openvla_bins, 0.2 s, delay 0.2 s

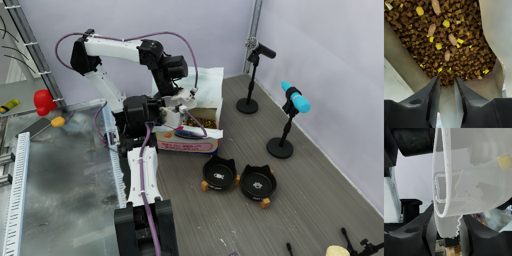R -150 -86 819, 14 -57 81, 12 82 56, 27. L -99 -67 999, 24 77 60, -48 63 -61, 17. Camera 843, 0 -70 -72

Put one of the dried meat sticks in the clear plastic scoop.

128 128 128 128 128 128 0 127 131 132 129 127 129 49
